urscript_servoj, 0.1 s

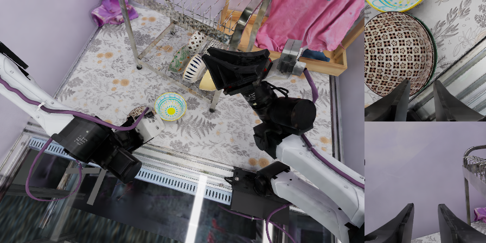R joints 41 53 22 69 -21 26, 169 -47 386, 30 76 58, 95 -28 -13, 24. L joints -111 67 46 -65 -46 -58, 41 117 132, 69 -30 -66, -63 -70 -33, 23. Camera -135 -64 705, 39 11 -91, 26 -96 0
servoj([0.7198, 0.9239, 0.3884, 1.2035, -0.3657, 0.4621]) # right
rq_move(187) # right
servoj([-1.9386, 1.1700, 0.8056, -1.1413, -0.7948, -1.0095]) # left
rq_move(191) # left

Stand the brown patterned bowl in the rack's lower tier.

rq_move(188) # right
servoj([-1.9104, 1.1800, 0.7899, -1.0609, -0.7869, -0.9593]) # left
rq_move(188) # left
